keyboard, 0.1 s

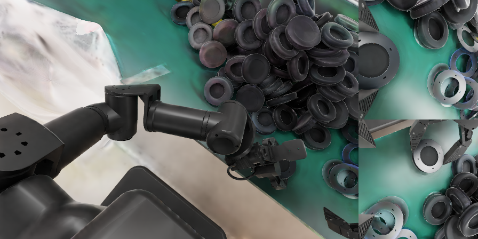R 441 708 -19, -16 90 41, 93 0 37, 108. L 322 780 91, 60 80 7, 12 0 -99, 95. Camera 793, 0 96 29, 100 0 0

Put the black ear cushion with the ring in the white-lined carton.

L> a1 r2 s1 x41
